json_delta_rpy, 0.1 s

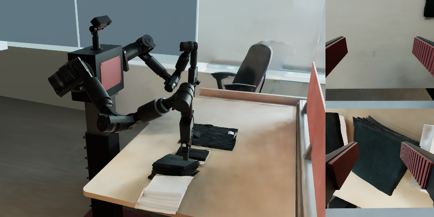R 574 -363 164, -8 37 -93, 8 -92 -38, 59. L 365 463 131, -3 -2 -100, 2 -100 2, 86. Camera 936 -1677 868, -32 88 -34, 94 34 0

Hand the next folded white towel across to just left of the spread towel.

{"right": {"position": {"x": 4.3, "y": -38.1, "z": -5.3}, "rotation": {"roll": 0.9, "pitch": -0.5, "yaw": 0.1}, "grip": 0.70}}
